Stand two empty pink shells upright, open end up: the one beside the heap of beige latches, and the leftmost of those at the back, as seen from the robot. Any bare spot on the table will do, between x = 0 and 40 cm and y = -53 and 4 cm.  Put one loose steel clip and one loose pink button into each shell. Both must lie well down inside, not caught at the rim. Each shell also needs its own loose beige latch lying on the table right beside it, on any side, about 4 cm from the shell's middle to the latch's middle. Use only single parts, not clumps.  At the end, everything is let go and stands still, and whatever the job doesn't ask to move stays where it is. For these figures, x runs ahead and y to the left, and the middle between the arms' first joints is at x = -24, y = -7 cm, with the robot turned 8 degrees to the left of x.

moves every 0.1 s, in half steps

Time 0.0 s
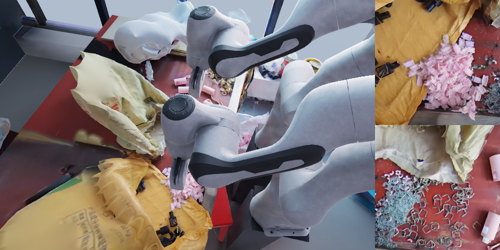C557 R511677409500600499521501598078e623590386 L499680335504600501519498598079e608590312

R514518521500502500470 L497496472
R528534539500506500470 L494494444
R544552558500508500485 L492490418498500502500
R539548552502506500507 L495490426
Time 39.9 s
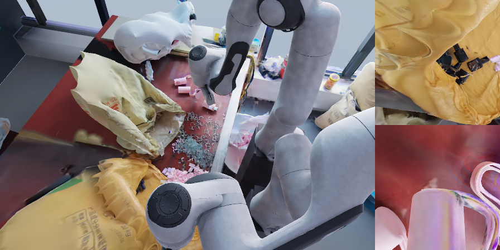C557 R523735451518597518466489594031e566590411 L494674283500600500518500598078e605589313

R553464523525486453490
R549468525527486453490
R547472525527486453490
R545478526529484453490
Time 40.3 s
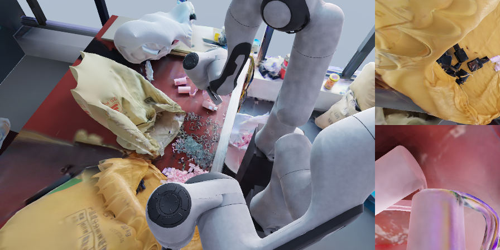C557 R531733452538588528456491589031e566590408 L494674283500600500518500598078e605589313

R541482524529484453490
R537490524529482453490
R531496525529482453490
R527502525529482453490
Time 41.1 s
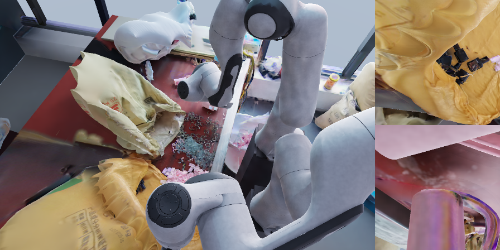C557 R543735451563561548439502579031e555594407 L494674283500600500518500598078e605589313

R495500527520490482490
R493498529521492488490
R489498529519494492490
R489500527518494494490
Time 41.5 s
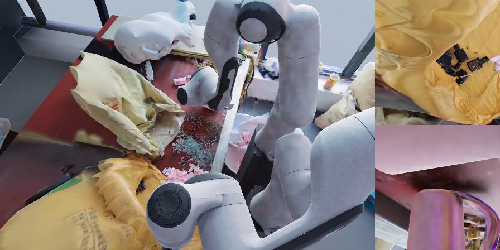C557 R544737451567554551437505577031e550598408 L494674283500600500518500598078e605589313

R486500525516496496490
R486500525516496498490
R486498523516496500490
R486502523516496500490
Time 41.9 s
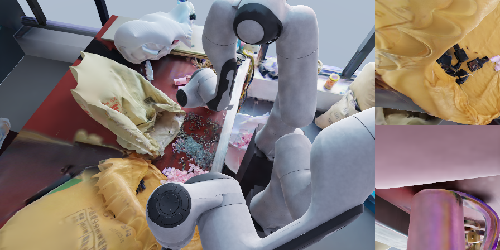C557 R544738451567553552436505577030e548599408 L494674283500600500518500598078e605589313

R486502523514496501490
R486502523514496501490
R486502523514496501490
R486502523514496501490
R486502523514496501490
R486502523514496501490
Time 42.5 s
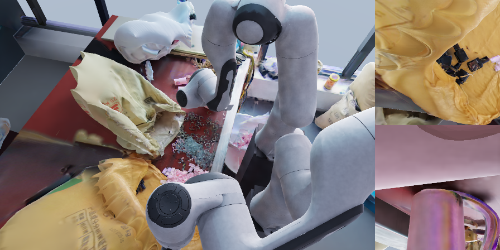C557 R544738452567552553436504577030e548599408 L494674283500600500518500598078e605589313

R488502519512498501490
R491500513508498501490
R500500500500500500490
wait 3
R500496502
R500492502
R499492508
R497492514
R497492514
R498494516
R498496516
R498498516
R498500516
R499502514
R499500514
R499500514
R499500514
R499500514
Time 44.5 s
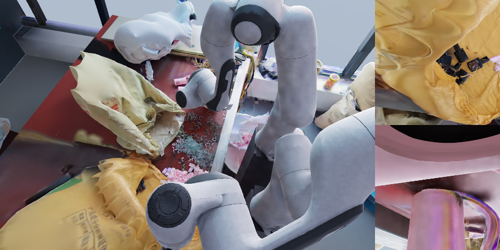C557 R543738453566551555435502576030e547600408 L494674283500600500518500598078e605589313

R499502514
R499500510
R501500508
R500502504
